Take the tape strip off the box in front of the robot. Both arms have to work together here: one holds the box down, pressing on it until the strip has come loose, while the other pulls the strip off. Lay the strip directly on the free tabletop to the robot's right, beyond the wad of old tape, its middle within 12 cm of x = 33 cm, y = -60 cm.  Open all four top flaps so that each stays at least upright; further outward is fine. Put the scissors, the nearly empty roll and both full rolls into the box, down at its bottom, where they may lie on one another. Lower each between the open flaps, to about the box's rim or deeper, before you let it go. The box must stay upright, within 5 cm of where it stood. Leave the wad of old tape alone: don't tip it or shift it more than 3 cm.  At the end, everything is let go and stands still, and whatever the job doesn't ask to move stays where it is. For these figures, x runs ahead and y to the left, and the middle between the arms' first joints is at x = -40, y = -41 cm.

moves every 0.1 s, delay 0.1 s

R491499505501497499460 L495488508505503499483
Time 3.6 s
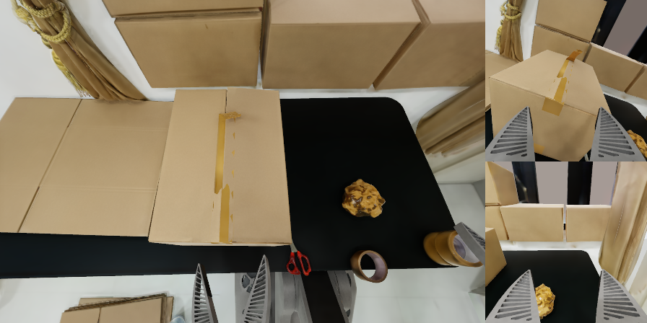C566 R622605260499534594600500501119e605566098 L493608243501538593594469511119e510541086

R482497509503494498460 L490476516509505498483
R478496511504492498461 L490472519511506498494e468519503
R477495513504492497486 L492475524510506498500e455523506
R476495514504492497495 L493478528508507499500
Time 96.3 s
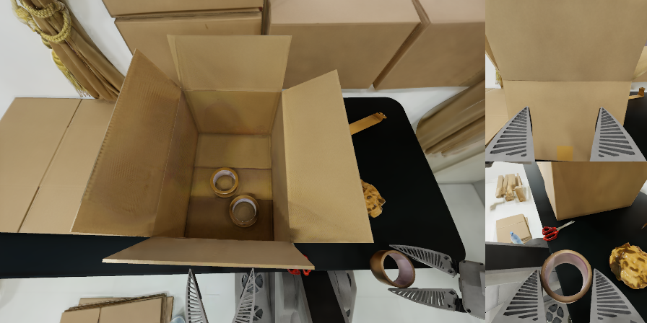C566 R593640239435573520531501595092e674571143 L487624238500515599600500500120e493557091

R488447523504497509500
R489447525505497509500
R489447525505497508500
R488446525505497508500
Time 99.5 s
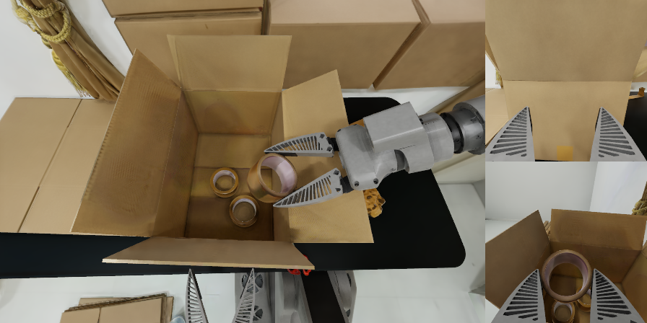C566 R510591278414549490488498599092e637574230 L487624238500515599600500500120e493557091

R475522503501499495500e473501508
R475524502501498494500
R474525499500498494500
R475524500500499494500
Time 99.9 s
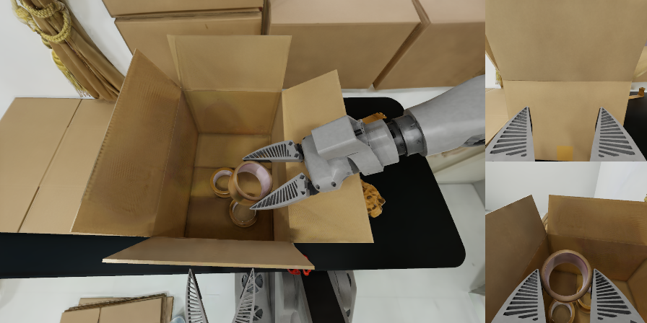C566 R500601278418556489485499599092e626574233 L487624238500515599600500500120e493557091

R476524501501499494500
R476525501501499494500
R476525501501499494500
R476525501501499494500
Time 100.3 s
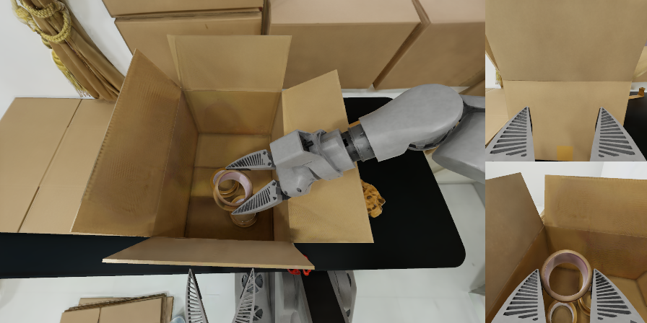C566 R491612277423563487484500599092e616573235 L487624238500515599600500500120e493557091

R476525501502498494500
R476525501502498494500
R476524500502499494500
R485513500502499497500
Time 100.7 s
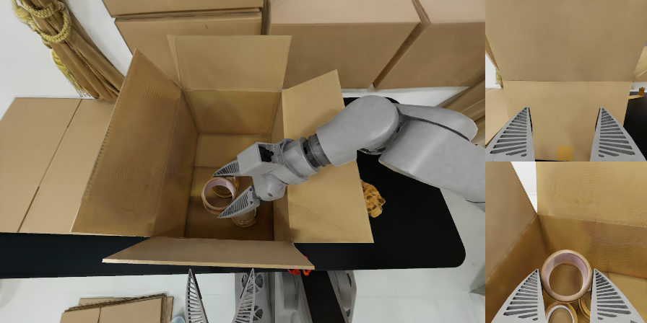C566 R482623277430570487483501599092e605571235 L487624238500515599600500500120e493557091

R487512500501499497500
R487517502501499496500
R485516499502499496500
R491508500
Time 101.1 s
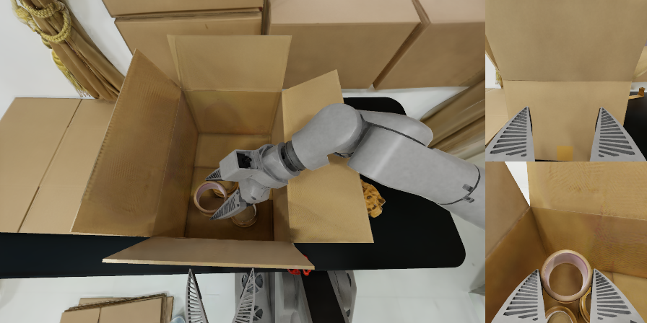C566 R478629277433573487482501598092e597569234 L487624238500515599600500500120e493557091

R493507501501499499500
R494510503501499498500
R493509500
R494506500502499498500
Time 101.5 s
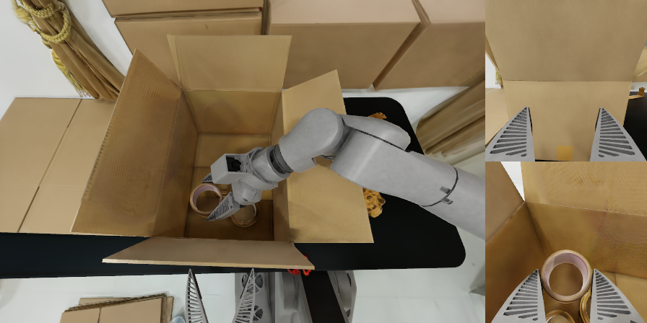C566 R475631277434574486482502598092e592568233 L487624238500515599600500500120e493557091

R496506501
R496505502
R496506502501500498500
R496506502
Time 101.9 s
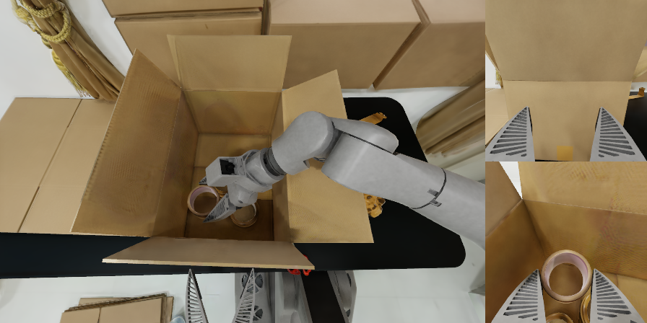C566 R473634276436576487482502598092e589567232 L487624238500515599600500500120e493557091

R496504501
R498503501
R499502502502499499529
R500502502502499499529
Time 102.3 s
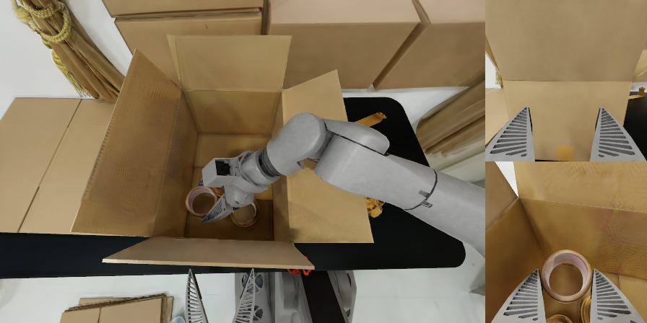C566 R472635276436576487482502598103e587566232 L487624238500515599600500500120e493557091

R500501502501499500518
R501501501
hold
hold
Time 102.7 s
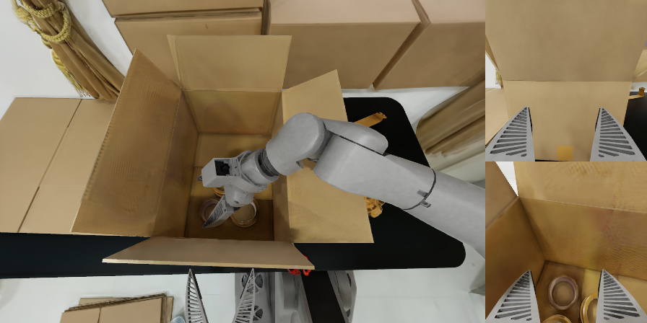C566 R472635276436576487481501598119e586566232 L487624238500515599600500500120e493557091

R501501502
hold
hold
hold
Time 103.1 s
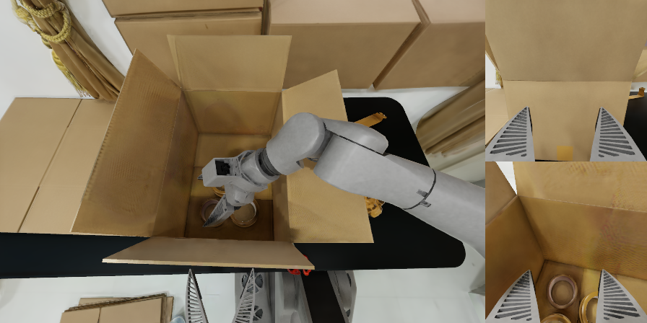C566 R472635277437576487481501598119e589567232 L487624238500515599600500500120e493557091

hold
R516482501500501503494
R532465502500502507494
R543461504498503508490
R546463503498503507493
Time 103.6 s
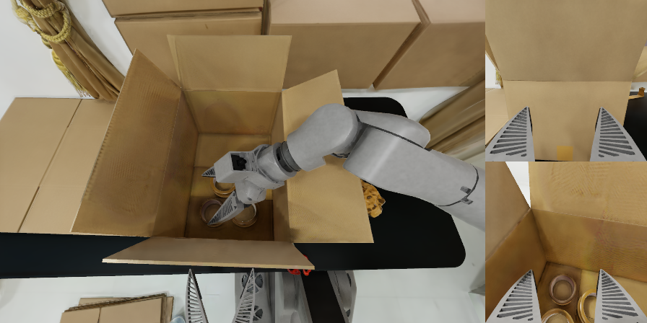C566 R481623277430571488482499598109e602569235 L487624238500515599600500500120e493557091

R545463502498504508500
R545464500498504508500
R546466498498504507500
R546465496499505507500
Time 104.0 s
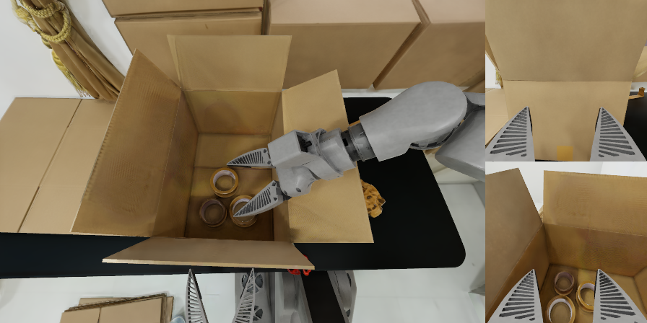C566 R498605278422562490486498599106e623573234 L487624238500515599600500500120e493557091

R547467494499506508500e543515479
R547470492498506508500e540516475
R547474486497506508500
R548474485498507507500
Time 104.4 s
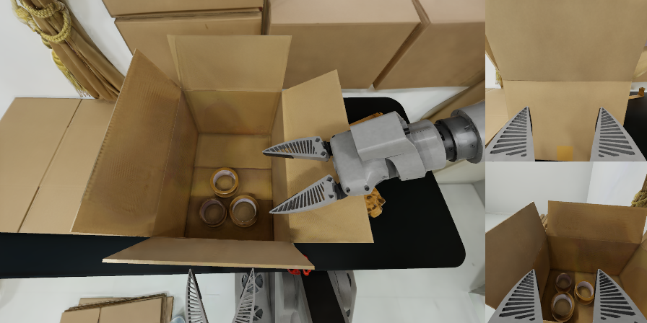C566 R516588276414550497495497600106e639577226 L487624238500515599600500500120e493557091

R543482485498508506500
R538488485498507505500
R533493483498507505500
R531494484499508504500
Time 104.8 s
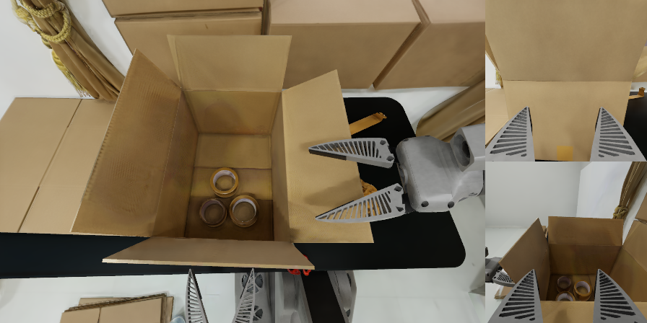C566 R532578272409542507506497600106e653581213 L487624238500515599600500500120e493557091

R529499480498508504500
R529501479497508504500e515515453
R528506476497509504500e511517446
R527509474497510504500
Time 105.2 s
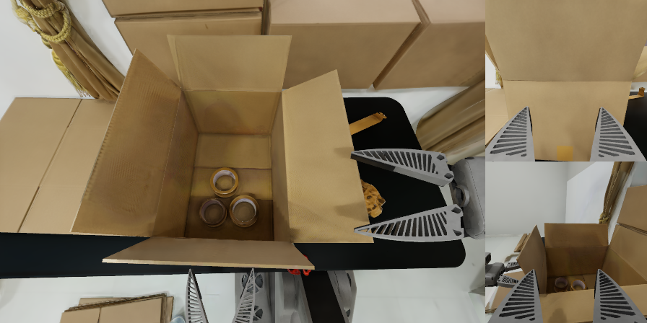C566 R545574266408535519519497598106e660586194 L487624238500515599600500500120e493557091

R524516471496510504500
R522518470496511504500
R518522470496511503500
R515527472497512503500
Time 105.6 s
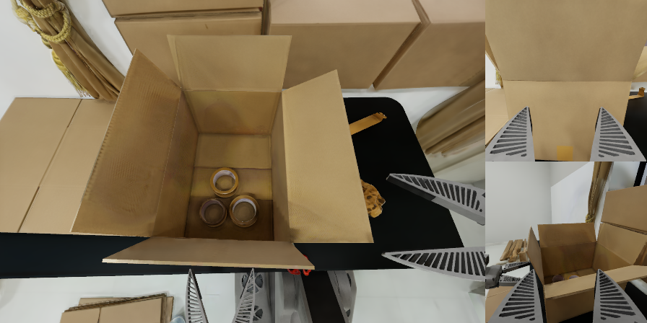C566 R555579257411532533535500594106e660591167 L487624238500515599600500500120e493557091

R512530476497512502500
R509533476496511501500
R506534479496511499500
R503534481496511498500
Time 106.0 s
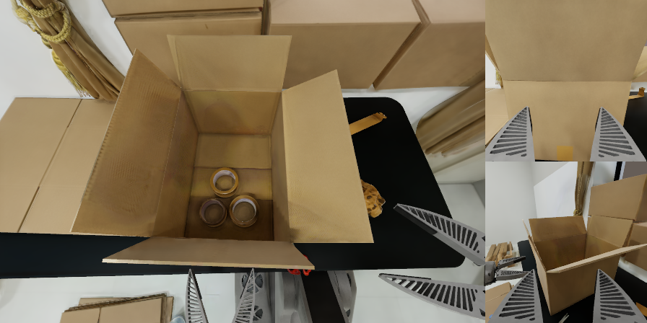C566 R559591250418532547550501586106e654589138 L487624238500515599600500500120e493557091

R499534482495510498500
R498534484495509498500
R497534486496509497500e499475468
R497534487496508496500e501477476
